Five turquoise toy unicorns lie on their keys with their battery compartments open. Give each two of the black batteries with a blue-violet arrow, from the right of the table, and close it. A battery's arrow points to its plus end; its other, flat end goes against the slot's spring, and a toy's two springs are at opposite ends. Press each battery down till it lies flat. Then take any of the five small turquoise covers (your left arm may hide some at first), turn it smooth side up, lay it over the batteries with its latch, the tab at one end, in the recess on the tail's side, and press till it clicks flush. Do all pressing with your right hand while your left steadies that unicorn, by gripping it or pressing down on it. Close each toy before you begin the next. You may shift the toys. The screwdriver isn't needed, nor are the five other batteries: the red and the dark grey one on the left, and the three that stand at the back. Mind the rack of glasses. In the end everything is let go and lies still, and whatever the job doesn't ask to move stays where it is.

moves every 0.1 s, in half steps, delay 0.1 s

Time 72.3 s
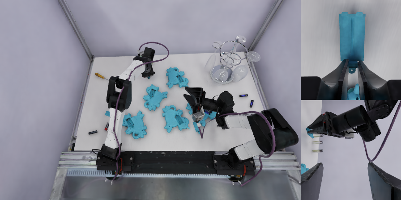C561 R532684363405500530502400507058 L483718421499585553596486523013

L571358432526510381490
L580378418522516375490
L593406401514528377490
L599418389510538379490
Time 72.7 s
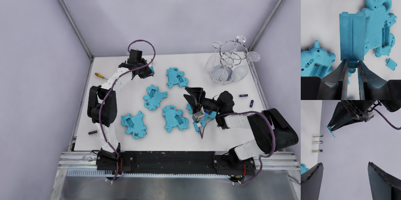C561 R532684363405500530502400507058 L491697407540568561576438518013

L594418383505548388490
L588414378505556394490
L584414378503564404490
L584424372502568414490
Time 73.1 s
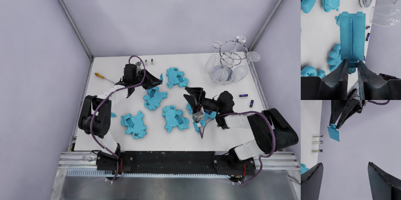C561 R532684363405500530502400507058 L503691387578538550538408511013

L583448388499564434490
L583474404497560448490
L571504432494548468490
L558526451493536482490
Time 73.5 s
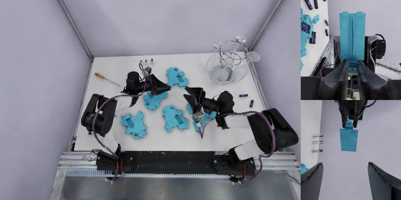C561 R532684363405500530502400507058 L515684371596510525508401506013

L535524470496522492490
L517518485498512496490
L506516498500506498490
L502518504
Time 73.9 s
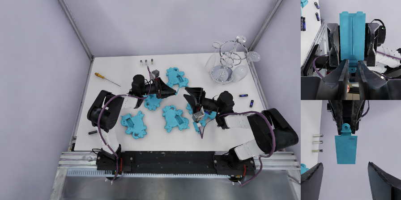C561 R532684363405500530502400507058 L521684366599505515504400508013

L500522504
L500524504
L500522504
L502514504
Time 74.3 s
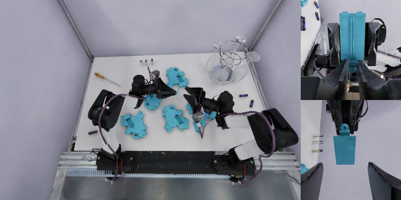C561 R532684363405500530502400507058 L521685366599504514503400508013

L502504502
hold
L500496502
L500496504
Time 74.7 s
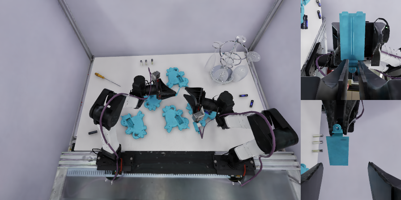C561 R532684363405500530502400507058 L521687366599505513504400509013

L500496504
L502496502
L502498502
hold
hold
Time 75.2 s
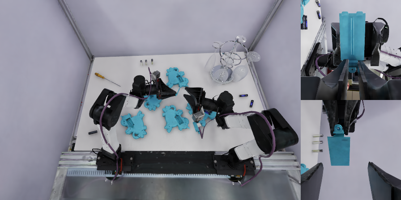C561 R532684363405500530502400507058 L522687366599505513504400508013

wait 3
R486510509498500502500
R473518517498502502500
R463518522
R463506530
R474486533502508504500
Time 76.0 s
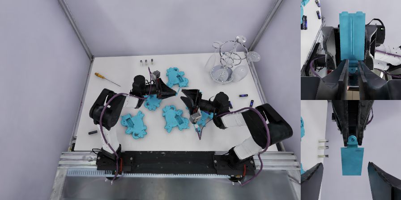C561 R528688363404502527501400509058 L522687366599505513504400508013

R480482533502508504500
R489492527500508504500
R495496522498508502500
R499498518498506502500
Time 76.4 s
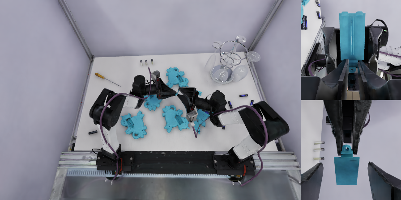C561 R525687365404500528502400507058 L522687366599505513504400508013

R501496518498506502500
R501496516498506502500
R501496516498506502500
R501496514
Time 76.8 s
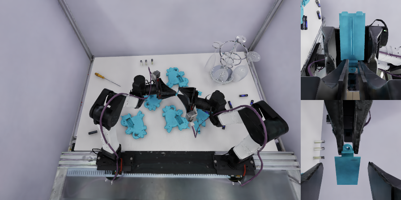C561 R525687366404500529502400507058 L522687366599505513504400508013

R500498510
R500498506
R500500502
hold
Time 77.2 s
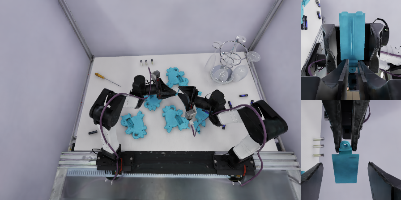C561 R525687367405500531503400508058 L522687366599505513504400508013

hold
hold
R500500498500498500460
R500500498500498500460
